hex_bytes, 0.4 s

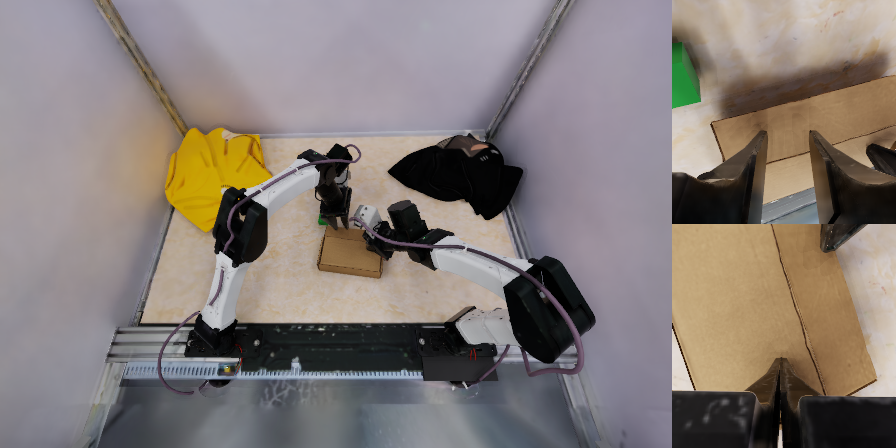R 70 786 361, -66 67 34, 46 -1 89, 0. L -9 793 442, 30 95 -3, 94 -30 -15, 30. Camera 855, -3 87 49, 100 3 0

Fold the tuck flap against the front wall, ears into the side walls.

800800800800800800FFF7AF7D48808086B77FCABF
